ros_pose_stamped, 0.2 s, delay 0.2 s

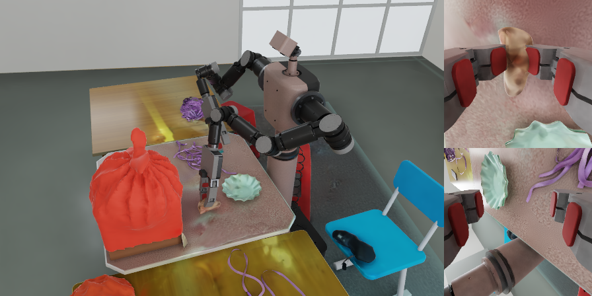R 298 -106 125, -7 74 -67, 5 -67 -74, 106. L 495 210 56, 20 21 -96, 2 -98 -21, 21. Camera 877 1473 1264, -28 -78 -56, -94 34 0
right_pose: {position: {x: 0.2983, y: -0.1062, z: 0.1255}, orientation: {x: -0.913, y: -0.037, z: 0.021, w: 0.405}}
right_gripper: {position: 0.1060}
left_pose: {position: {x: 0.4945, y: 0.2100, z: 0.0560}, orientation: {x: -0.989, y: 0.002, z: -0.103, w: 0.108}}
left_gripper: {position: 0.0208}

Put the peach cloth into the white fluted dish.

right_pose: {position: {x: 0.3009, y: -0.1075, z: 0.1246}, orientation: {x: -0.913, y: -0.037, z: 0.019, w: 0.406}}
left_pose: {position: {x: 0.4957, y: 0.2106, z: 0.0741}, orientation: {x: -0.989, y: 0.000, z: -0.104, w: 0.106}}
left_gripper: {position: 0.0202}
